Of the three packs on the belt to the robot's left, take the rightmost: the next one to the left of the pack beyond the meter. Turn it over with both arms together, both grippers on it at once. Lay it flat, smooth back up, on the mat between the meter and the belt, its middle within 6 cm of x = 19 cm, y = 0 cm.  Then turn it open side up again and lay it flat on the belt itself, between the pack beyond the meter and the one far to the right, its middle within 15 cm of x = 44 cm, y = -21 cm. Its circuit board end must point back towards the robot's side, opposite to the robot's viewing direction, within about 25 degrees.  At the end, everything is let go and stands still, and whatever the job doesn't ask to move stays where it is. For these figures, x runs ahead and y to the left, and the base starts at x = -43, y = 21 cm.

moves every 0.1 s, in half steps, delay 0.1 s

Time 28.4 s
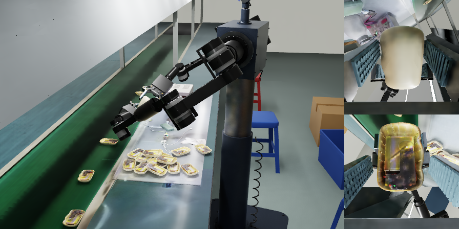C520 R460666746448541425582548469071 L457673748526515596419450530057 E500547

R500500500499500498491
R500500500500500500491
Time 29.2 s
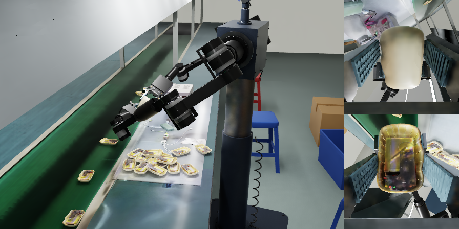C520 R460666746448541425582548469059 L457673748526515596419450530062 E500547

R500500500500500500506 L496498491500500500522
L495494482500500500506
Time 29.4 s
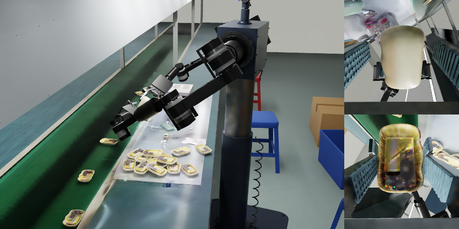C520 R460666746448541425582548469059 L456673747526515596419450530083 E500547

R494506507510496503500 L489490461
R488514513517492506500 L485486444
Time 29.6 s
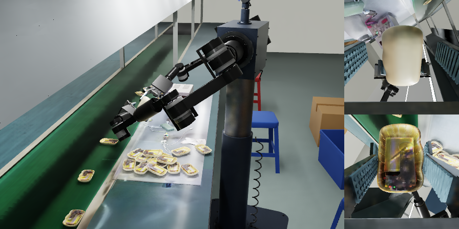C520 R460667747448543426582549471059 L456672744526515595419450530083 E500547

R477526528533482513500 L480484433
R472538539547474516500 L479482429
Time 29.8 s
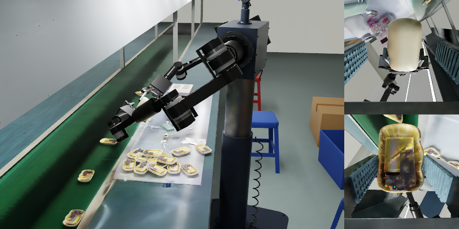C520 R458670750451549428581555482059 L454670737526515595419450530083 E500547

R462544547557470521500 L481486439
R459548550562468521500 L486488452
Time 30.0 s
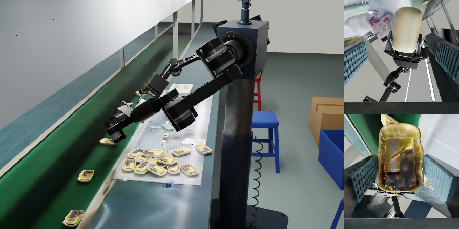C520 R454675755455560434578562503059 L452669730525515596419450529083 E500547

R458550551563468523500 L491494471
R458550551563466523500 L497498486
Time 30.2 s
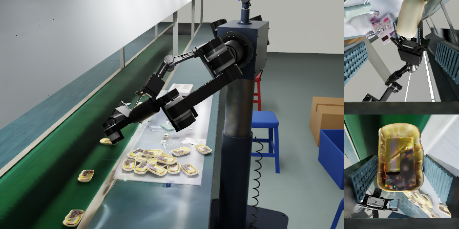C520 R450680761456571444571565527059 L451668727526515596419450530083 E500547

R459550550564466520500 L499498496
R459550550564468522500
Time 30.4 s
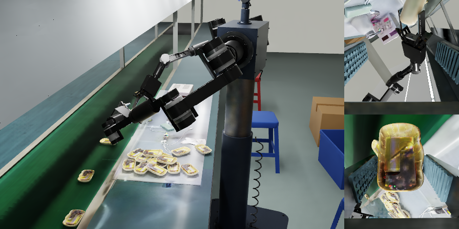C520 R446686767457579457561561551059 L451667727526515596419450529083 E500547

R458550551563468523500
R458550553562466521500
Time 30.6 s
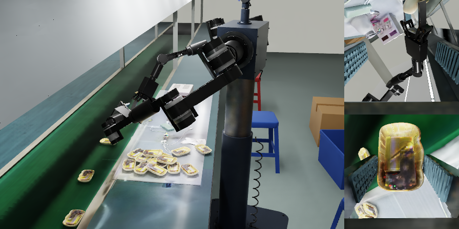C520 R441691773454584471549551571059 L451667727526515596419450529083 E500547

R459550550562466521500
R461550548563468523500
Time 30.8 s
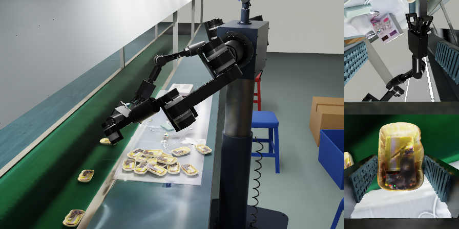C520 R435698780449585489532531589059 L451667727526515596419450529083 E500547

R470550538557470521500
R477550528552472518500
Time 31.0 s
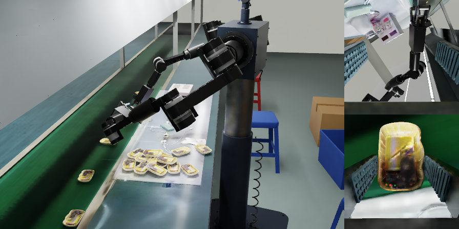C520 R432703784443582501520513597059 L451667727526515596419450529083 E500547

R486542514535482512500
R494534502522488507500
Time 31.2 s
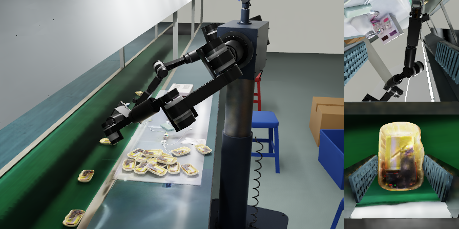C520 R431707786440580506514503599059 L451667727526515596419450529083 E500547

R500524500510494503500
R501518497
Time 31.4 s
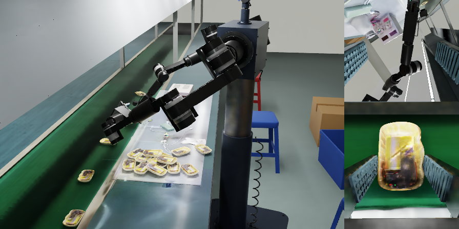C520 R431709785439579507513500599059 L451667727526515596419450529083 E500547

R500516500
R499514498
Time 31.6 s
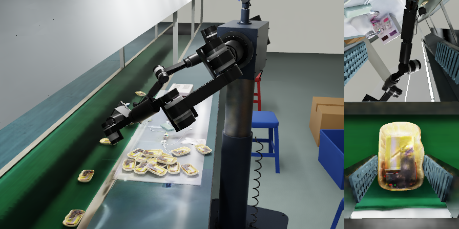C520 R431710786439579507513501599059 L451667727526515596419450529083 E500547

R499510498
R500506500
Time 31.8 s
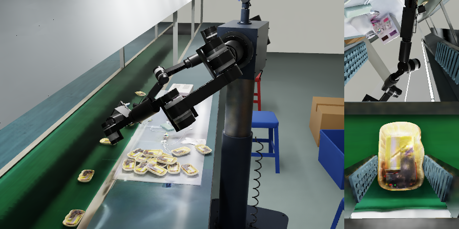C520 R431711786439579507513501599059 L451667727526515596419450529083 E500547

R500504500500500500515
R500502500500500500515
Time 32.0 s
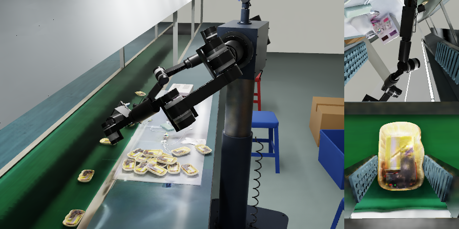C520 R431712786439579507513501599060 L451667727526515596419450529083 E500547

R500500500500500500512
hold
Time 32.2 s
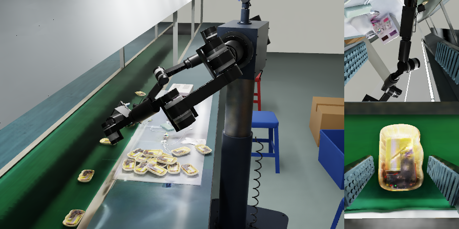C520 R431712786439579507513501599071 L451667727526515596419450529083 E500547

hold
hold
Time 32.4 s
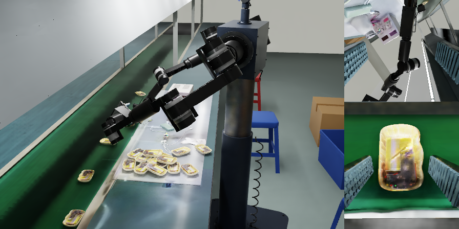C520 R431712786439579507513501599071 L451667727526515596419450529083 E500547

R502496499
R504492499
R514474499
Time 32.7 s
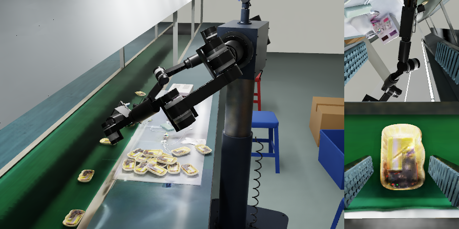C520 R431711785439579507513501599071 L451667727526515596419450529083 E500547

R523456499
R531436503503500501513
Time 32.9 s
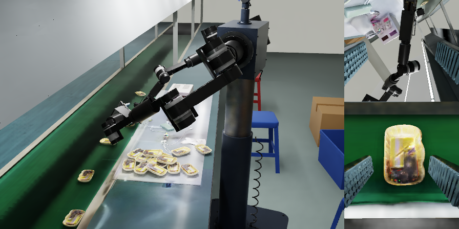C520 R435705784439579507513501599073 L451667727526515596419450529083 E500547

R535424501503500501513
R531432503500500500510
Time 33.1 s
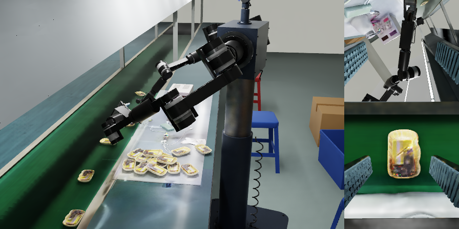C520 R438699784439579507513500599080 L451667727526515596419450529083 E500547

R525444503
R515466505
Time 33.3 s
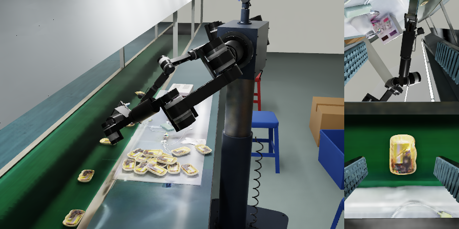C520 R441693784439579507513501599083 L451667727526515596419450529083 E500547

R507482502
R504494500
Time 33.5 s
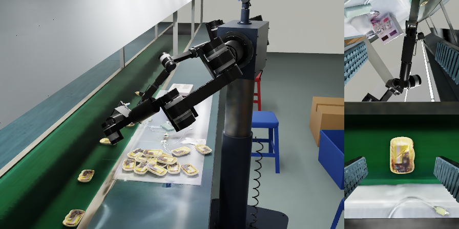C520 R441691784439579507513500599083 L451667727526515596419450529083 E500547

hold
hold
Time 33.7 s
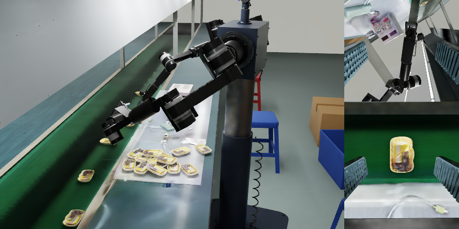C520 R442691784439579507513501599083 L451667727526515596419450529083 E500547

hold
hold
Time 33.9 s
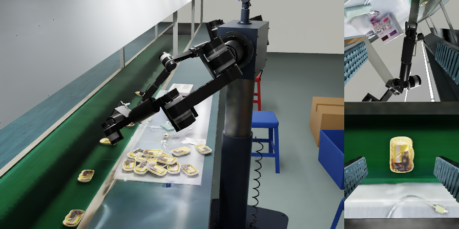C520 R442691784439579507513501599083 L451667727526515596419450529083 E500547

hold
hold
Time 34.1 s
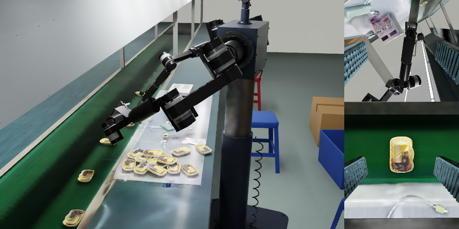C520 R442691784439579507513501599083 L451667727526515596419450529083 E500547

hold
hold
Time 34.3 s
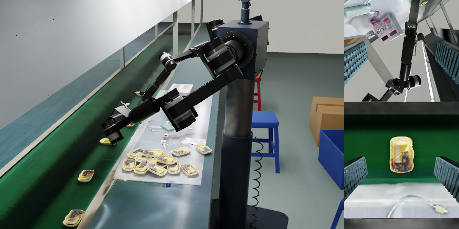C520 R442691784439579507513501599083 L451667727526515596419450529083 E500547

hold
hold
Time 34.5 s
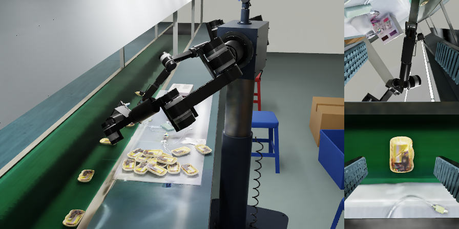C520 R442691784439579507513501599083 L451667727526515596419450529083 E500547

hold
hold
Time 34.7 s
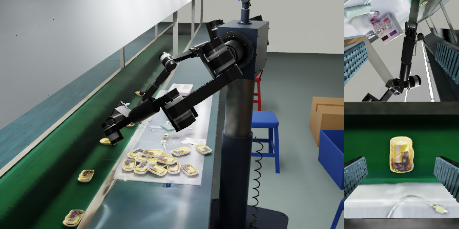C520 R442691784439579507513501599083 L451667727526515596419450529083 E500547

hold
hold
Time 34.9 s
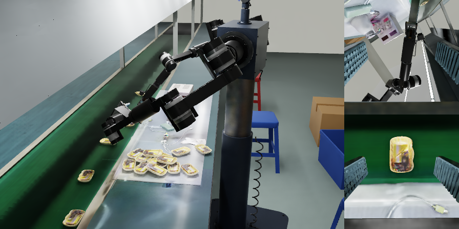C520 R442691784439579507513501599083 L451667727526515596419450529083 E500547

done
